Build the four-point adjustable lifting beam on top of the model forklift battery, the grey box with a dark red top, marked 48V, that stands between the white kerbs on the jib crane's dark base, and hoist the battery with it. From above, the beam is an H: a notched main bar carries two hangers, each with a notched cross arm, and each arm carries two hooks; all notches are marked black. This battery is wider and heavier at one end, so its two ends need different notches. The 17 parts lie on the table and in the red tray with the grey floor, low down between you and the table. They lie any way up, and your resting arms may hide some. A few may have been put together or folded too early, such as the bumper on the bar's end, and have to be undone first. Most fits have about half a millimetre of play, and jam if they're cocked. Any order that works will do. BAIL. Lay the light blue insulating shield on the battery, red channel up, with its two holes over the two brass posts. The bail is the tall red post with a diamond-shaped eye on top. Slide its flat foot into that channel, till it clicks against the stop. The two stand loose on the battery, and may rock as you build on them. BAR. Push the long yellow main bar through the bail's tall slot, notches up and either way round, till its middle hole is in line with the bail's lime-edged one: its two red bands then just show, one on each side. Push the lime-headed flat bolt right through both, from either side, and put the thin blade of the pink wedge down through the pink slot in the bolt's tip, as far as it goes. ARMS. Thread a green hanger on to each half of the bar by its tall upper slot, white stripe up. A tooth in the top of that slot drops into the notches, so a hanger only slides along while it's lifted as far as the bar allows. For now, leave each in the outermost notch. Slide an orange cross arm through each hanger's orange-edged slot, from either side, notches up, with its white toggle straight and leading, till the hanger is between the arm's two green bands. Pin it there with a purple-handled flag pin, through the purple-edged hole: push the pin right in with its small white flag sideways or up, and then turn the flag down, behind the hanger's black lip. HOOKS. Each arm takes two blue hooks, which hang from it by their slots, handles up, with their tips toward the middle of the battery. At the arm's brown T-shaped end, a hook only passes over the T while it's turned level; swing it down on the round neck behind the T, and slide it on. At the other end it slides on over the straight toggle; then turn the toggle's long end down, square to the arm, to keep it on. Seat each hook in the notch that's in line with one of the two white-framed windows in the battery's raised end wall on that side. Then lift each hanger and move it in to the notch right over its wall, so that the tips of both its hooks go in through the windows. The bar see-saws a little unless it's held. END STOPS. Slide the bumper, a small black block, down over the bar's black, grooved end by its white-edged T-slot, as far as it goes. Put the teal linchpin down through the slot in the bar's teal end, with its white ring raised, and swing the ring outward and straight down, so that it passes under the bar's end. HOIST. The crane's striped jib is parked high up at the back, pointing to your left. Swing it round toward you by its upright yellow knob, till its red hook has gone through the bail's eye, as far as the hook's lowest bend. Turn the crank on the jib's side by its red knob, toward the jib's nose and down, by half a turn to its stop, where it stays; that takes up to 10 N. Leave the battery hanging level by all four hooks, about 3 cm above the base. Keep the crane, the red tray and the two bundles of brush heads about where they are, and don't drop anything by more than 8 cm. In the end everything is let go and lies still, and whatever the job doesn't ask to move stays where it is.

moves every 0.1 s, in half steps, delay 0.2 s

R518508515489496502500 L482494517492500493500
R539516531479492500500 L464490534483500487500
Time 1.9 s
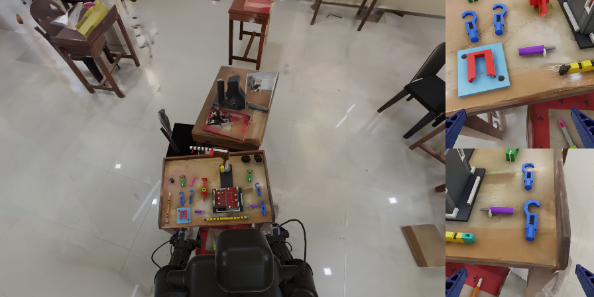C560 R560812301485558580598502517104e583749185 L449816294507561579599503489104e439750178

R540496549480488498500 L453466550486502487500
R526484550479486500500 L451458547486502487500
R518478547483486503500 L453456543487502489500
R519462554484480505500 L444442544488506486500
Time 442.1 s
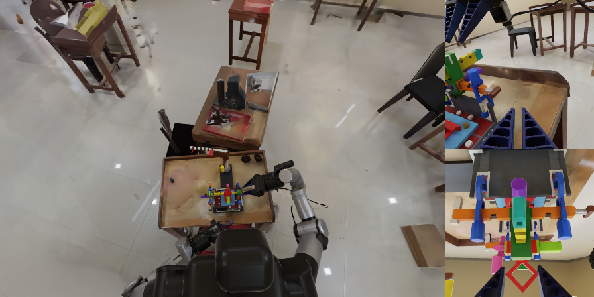C560 R525791344429571498504501400032e595749285 L510801305585506552550517415018e411764224

L489478520534516511500
L490478519534516511500
L494480517535516512500
L496480516535516512500
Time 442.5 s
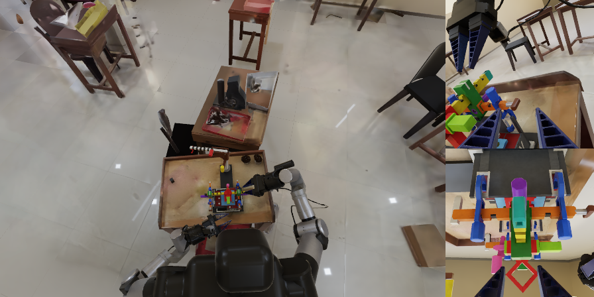C560 R525791344429571498504501400032e595749285 L507796309591501542538542417035e408763231

L496482514534516511500
L496484514534516511500
L497486511535516512500
L497486511535516512500
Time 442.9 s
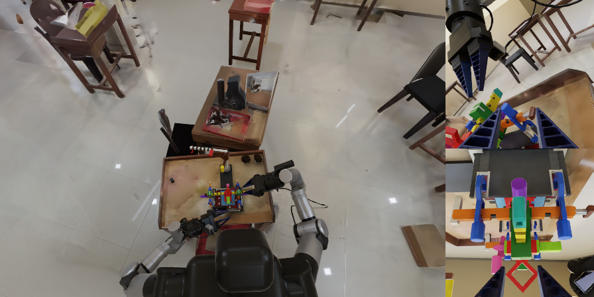C560 R525791344429571498504501400032e595749285 L506792311595499531524564427035e407762238

L498486508534516511500
L498488508534516511500
L498492508534518511500
L498492508535518512500
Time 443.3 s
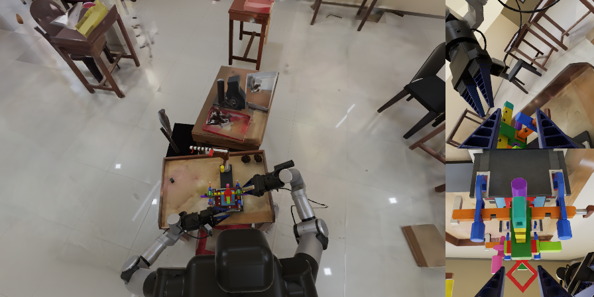C560 R525791344429571498504501400032e595749285 L506789313598501519510582444035e407761244

L498492508535516512500
L496494505534518511500
L494496506532518512500
L495496507533516513500
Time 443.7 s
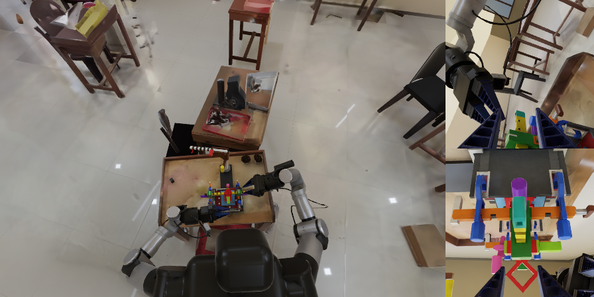C560 R525791344429571498504501400032e595749285 L506787313600506507497594466035e407759251

L494498506533518513500
L491500505532518512500
L491500508533518513500
L490502506533518513500
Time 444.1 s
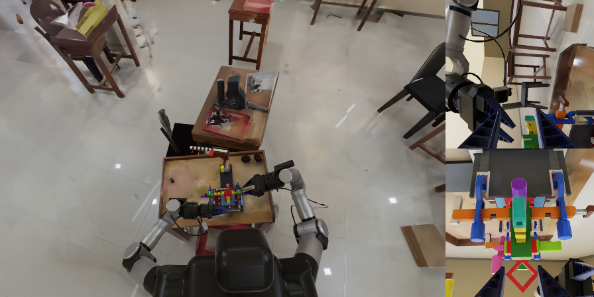C560 R525791344429571498504501400032e595749285 L505787314599515496485598490035e408756258

L488500507533520513500
L488504507531520514500
L487502510531520514500
L484504509530520515500
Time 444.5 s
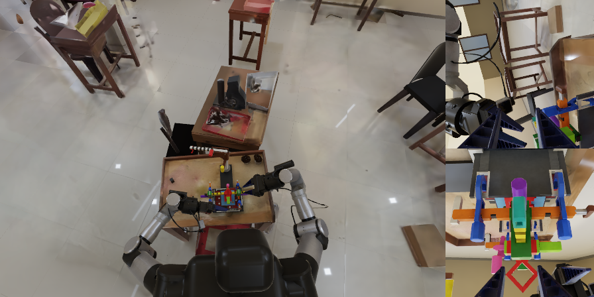C560 R525791344429571498504501400032e595749285 L503787315596526487476596517035e408753264

L481504511530518515500
L482504513531520514500
L480504514530520515500
L478504515530520515500
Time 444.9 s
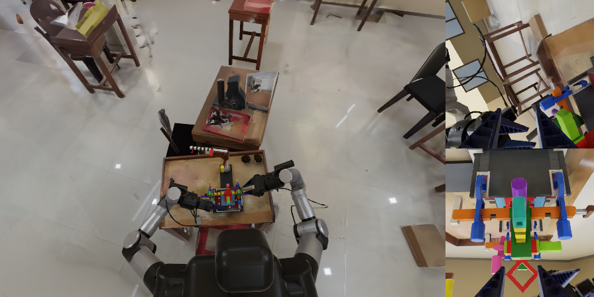C560 R525791344429571498504501400032e595749285 L500788317590540481471586542035e408748269

L475504517530520515500
L475502517529520518500
L473500520529520518500
L474498519529522518500
